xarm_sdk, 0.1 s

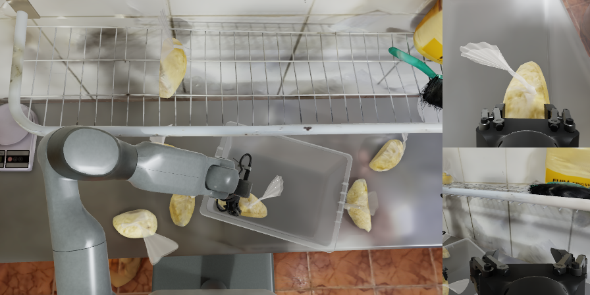R 308 -541 382, 81 51 -31, 53 -85 -2, 89. L 320 -92 30, -6 -31 -95, -96 27 -2, 61. Camera 163 -5 1158, 28 -2 -96, 0 -100 2
right.set_servo_cartesian([307.6, -541.5, 381.5, -177.0, -72.2, 29.0])
right.set_gripper_position(850)
left.set_servo_cartesian([319.8, -91.6, 29.8, -178.7, -18.4, -105.8])
left.set_gripper_position(583)

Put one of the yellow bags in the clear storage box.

right.set_servo_cartesian([328.5, -480.2, 366.5, -180.1, -69.2, 37.0])
left.set_servo_cartesian([321.5, -92.8, 32.5, -178.7, -18.4, -105.9])
left.set_gripper_position(610)
